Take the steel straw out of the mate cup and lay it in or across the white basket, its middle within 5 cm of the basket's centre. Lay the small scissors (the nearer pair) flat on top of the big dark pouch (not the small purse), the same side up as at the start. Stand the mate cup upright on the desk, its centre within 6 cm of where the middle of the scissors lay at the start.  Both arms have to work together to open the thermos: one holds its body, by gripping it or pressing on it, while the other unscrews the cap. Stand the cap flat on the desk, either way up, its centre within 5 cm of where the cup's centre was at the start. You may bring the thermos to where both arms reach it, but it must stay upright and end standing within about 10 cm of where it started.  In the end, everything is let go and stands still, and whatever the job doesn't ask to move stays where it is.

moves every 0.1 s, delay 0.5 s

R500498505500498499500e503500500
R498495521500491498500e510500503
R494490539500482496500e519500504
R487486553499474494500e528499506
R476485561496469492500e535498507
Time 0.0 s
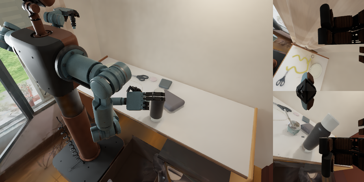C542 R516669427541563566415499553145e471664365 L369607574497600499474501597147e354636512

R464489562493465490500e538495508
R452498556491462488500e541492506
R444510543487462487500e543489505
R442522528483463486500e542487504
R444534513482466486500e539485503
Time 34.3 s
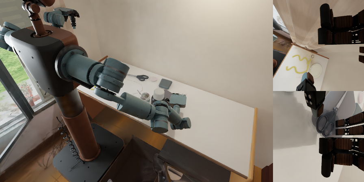C542 R569716454505600508433509426057e527640375 L369607574497600499474501597147e354636512

hold
hold
hold
hold
hold
hold
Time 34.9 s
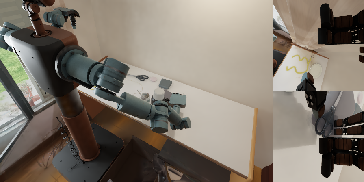C542 R569716454505600508433510426045e527640375 L369607574497600499474501597147e354636512

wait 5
R499500498500499500527
R499499496500499500527
R499500497500500500512
R500500497500500501506
R501500497500499501505
R502500497
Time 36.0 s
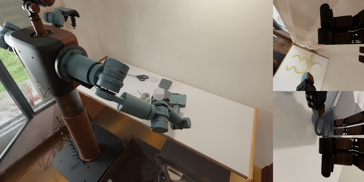C542 R569716453505600508433509426064e527640375 L369607574497600499474501597147e354636512

R502500497
R501500497
R501500497
R501500498501499500500
R501500498
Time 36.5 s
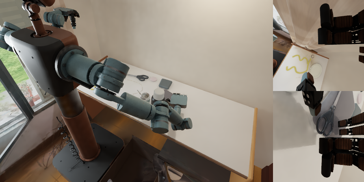C542 R570715452504600509434509426074e527639374 L369607574497600499474501597147e354636512

R500501498
R501501498
R502500499
R501501499
R502501498
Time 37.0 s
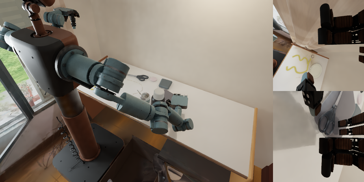C542 R570715450504599509435510425074e526641374 L369607574497600499474501597147e354636512

R501501498500499500500
R501500499
R501500499
R501500499500499500488
R500500500500500500488
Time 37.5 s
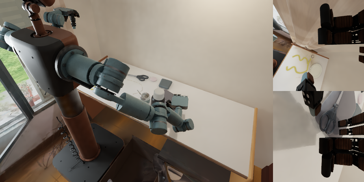C542 R571715449504599509435509425074e525643375 L369607574497600499474501597147e354636512

hold
hold
hold
hold
hold
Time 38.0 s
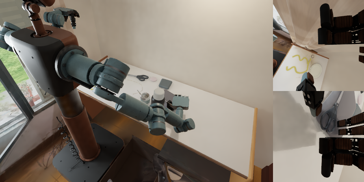C542 R571716449505599509436510424061e523644375 L369607574497600499474501597147e354636512

R500500500500500500491
R500501500500500500491
hold
hold
hold
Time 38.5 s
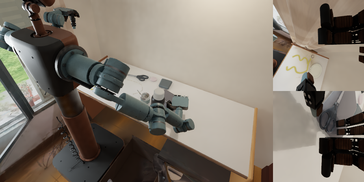C542 R571716449504599509435509424062e523644375 L369607574497600499474501597147e354636512

hold
hold
R500500500500500500492
R500500500500500500492
hold
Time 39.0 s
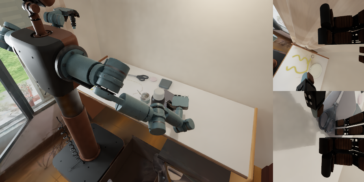C542 R571715449504599510435510424055e523644375 L369607574497600499474501597147e354636512

hold
hold
hold
hold
hold
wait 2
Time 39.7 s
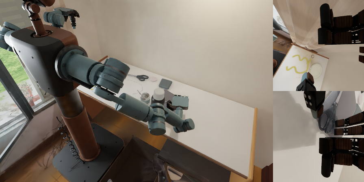C542 R571715449504599510435510424051e525642374 L369607574497600499474501597147e354636512

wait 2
R500494503
R500489506500502500500
R501491504
R502492507501503501500
R501493510500504500500
R500490512500504501500
R500493508
R501496505501501500500
R501499504501502500500
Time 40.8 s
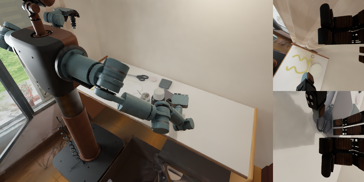C542 R571713451504600509433509426044e529637373 L369607574497600499474501597147e354636512

R500499504
R500499503
R500499503
R500499503500501500500
R500499503
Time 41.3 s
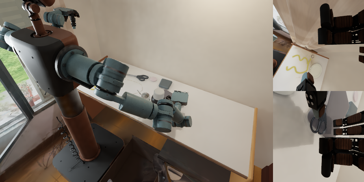C542 R572710455505599509430510429044e532634372 L369607574497600499474501597147e354636512

R499499503
R500499502500501500500
R500499503
R500499503
R500499502
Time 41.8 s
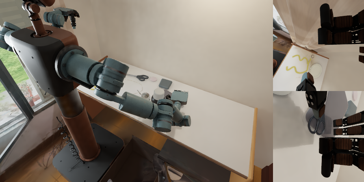C542 R572710456504599509429509430044e532634373 L369607574497600499474501597147e354636512

R500499502500501500500
R500499503
R500499503
R500499502500501500500
hold
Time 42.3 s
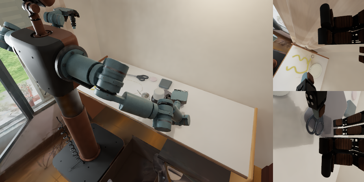C542 R572710457505599509428510431044e532634373 L369607574497600499474501597147e354636512

hold
hold
hold
R500500494500498500531
R500500489499496499531
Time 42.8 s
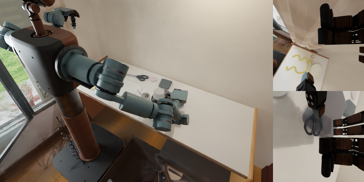C542 R571709459505599509427509432044e532633373 L369607574497600499474501597147e354636512

R501500487499496499514
R501500488500496500500
R501501490499497499500
R501502491499497499513
R500501491500497500513
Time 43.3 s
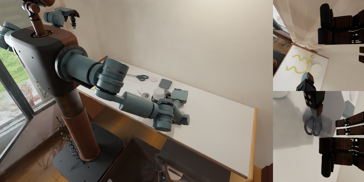C542 R572709457504600509429509430072e532633373 L369607574497600499474501597147e354636512

R500502492500498499506
R500503493500498499500
R500502493
R500502494499499500500
R500502495499498500500
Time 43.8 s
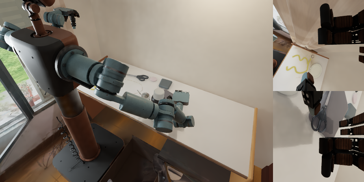C542 R572709451505599509434510426084e532633371 L369607574497600499474501597147e354636512

R500503497
R500504499
R499504500
R500504500
R500504500
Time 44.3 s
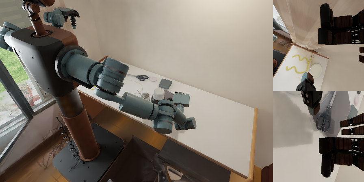C542 R572709449505600509436510424084e532634371 L369607574497600499474501597147e354636512

R499503500
R499503500
R500503500
R500503500
R500502500
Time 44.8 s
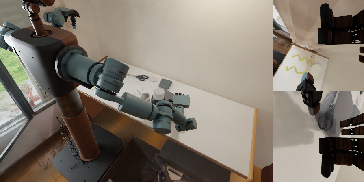C542 R572712448505600508436509423085e530636372 L369607574497600499474501597147e354636512

hold
R500502501
R500502500
R499503500
R500503500
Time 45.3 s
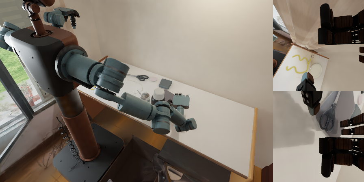C542 R572713448505600508436509423085e528638373 L369607574497600499474501597147e354636512

R500503500
R499503500
hold
hold
hold
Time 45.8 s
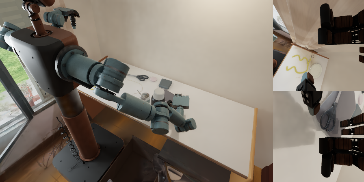C542 R572714448505600508436509423085e527640373 L369607574497600499474501597147e354636512

hold
R500501500500500500491
R500501501500500500491
R499502502
R499502502
R500502502
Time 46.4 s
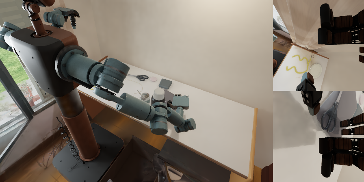C542 R572715448505600508436509423083e526641374 L369607574497600499474501597147e354636512

R500502501500500500492
R500502501500500500492
R501502502
R500502501500500500495
R499502501500500500493
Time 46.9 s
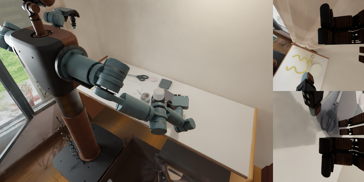C542 R572715449505600508437510423074e524643375 L369607574497600499474501597147e354636512

R500500501500500500490
R500500500500500500493
hold
hold
hold
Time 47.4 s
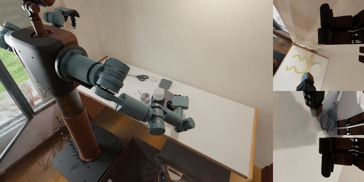C542 R572716449504600508436509424059e521646376 L369607574497600499474501597147e354636512

hold
R500500500500500500492
R500500500500500500492
hold
hold
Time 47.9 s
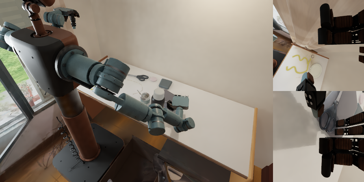C542 R572716449505600509436509424054e521646376 L369607574497600499474501597147e354636512

hold
hold
hold
R500499500
hold
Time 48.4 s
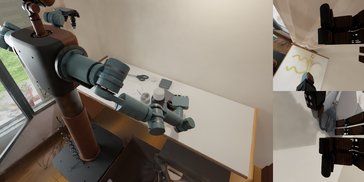C542 R572716449505600509436510424052e521646376 L369607574497600499474501597147e354636512

hold
Re496504500
Re496504500
hold
hold
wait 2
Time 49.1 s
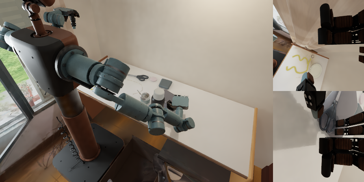C542 R572716449504600508436509423052e521646376 L369607574497600499474501597147e354636512

hold
hold
hold
R500495502
R500490504
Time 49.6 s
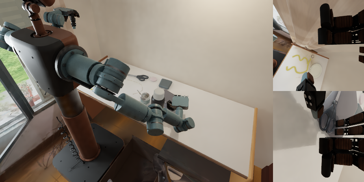C542 R572716449504600508436509424052e521646376 L369607574497600499474501597147e354636512

R500489507501503501500e522476490
R502490509501505501500
R501494510501505501500
R502494509501504500500
R500495508500503500500
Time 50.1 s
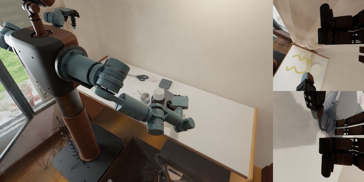C542 R571715450505600507437509423052e524643375 L369607574497600499474501597147e354636512

R500496505
R500498505500502501500
R501499506500503500500
R500499506501503500500
R500499506
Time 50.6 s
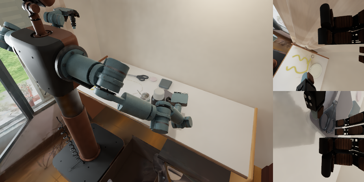C542 R572712454506600507431509428051e530636372 L369607574497600499474501597147e354636512

R499499505500502500500
R500499505
R499499505500502501500
R500500503
R499499503
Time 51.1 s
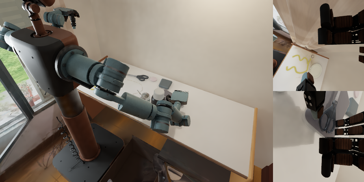C542 R572711457507599507428510432051e531635372 L369607574497600499474501597147e354636512

R500499503500501500500
R500500503
R500500503501502500500
R500500503
R499499503
